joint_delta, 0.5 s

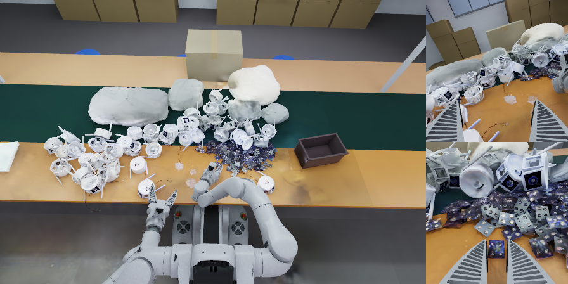R joints -1 16 -149 -78 159 57 -62, 624 -34 17, 78 -32 -54, -38 -93 0, 33. L joints 167 45 -24 -165 -27 19 33, 370 253 227, 94 -2 -35, -12 -95 -28, 118. Camera -92 16 1373, 55 -1 -83, 1 -100 2

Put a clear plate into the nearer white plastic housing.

R498503500500498504499486 L500500500500500500500499
